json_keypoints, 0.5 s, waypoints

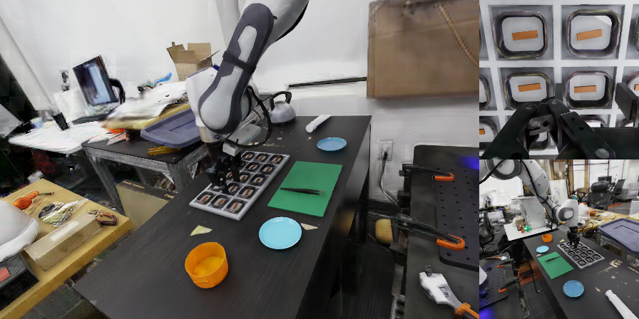R 655 40 25, -1 0 -100, 5 100 0, 58. Camera 225 530 450, 54 -70 -47, -84 -50 -22
{"arm": {"points": [656.4, 39.7, 145.1, 653.4, 1.3, 25.0, 657.2, 79.1, 25.3]}}

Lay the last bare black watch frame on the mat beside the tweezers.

{"arm": {"points": [710.0, 37.2, 180.1, 707.6, -1.9, 60.1, 711.0, 76.4, 60.1]}}
